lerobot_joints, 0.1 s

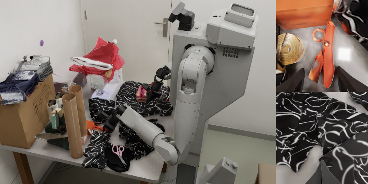R joints 4 -53 39 131 -24 -50 12, 325 -71 117, 29 54 -79, 88 -47 0, 0. L joints -2 23 -26 -105 61 44 -52, 514 172 14, 55 6 -83, 11 -99 0, 48. Camera -239 1476 1323, 31 -76 -56, -93 -38 0
{"right_j1.pos": 4.3, "right_j2.pos": -52.5, "right_j3.pos": 39.5, "right_j4.pos": 130.9, "right_j5.pos": -24.3, "right_j6.pos": -50.2, "right_j7.pos": 11.8, "right_grip.pos": 0, "left_j1.pos": -2.5, "left_j2.pos": 23.5, "left_j3.pos": -25.6, "left_j4.pos": -104.6, "left_j5.pos": 60.6, "left_j6.pos": 44.1, "left_j7.pos": -52.2, "left_grip.pos": 54}

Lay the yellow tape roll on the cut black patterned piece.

{"right_j1.pos": 4.3, "right_j2.pos": -52.5, "right_j3.pos": 39.5, "right_j4.pos": 130.9, "right_j5.pos": -24.3, "right_j6.pos": -50.2, "right_j7.pos": 11.8, "right_grip.pos": 0, "left_j1.pos": -2.2, "left_j2.pos": 23.8, "left_j3.pos": -25.8, "left_j4.pos": -104.5, "left_j5.pos": 60.3, "left_j6.pos": 44.3, "left_j7.pos": -52.0, "left_grip.pos": 55}
